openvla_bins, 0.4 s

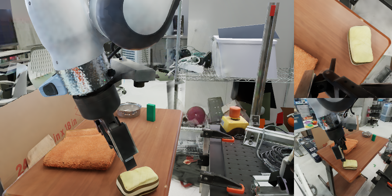R -49 119 525, 30 85 43, 45 28 -85, 88. Camera 363, 0 -95 -30

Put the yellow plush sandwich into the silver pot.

135 150 135 127 114 123 255
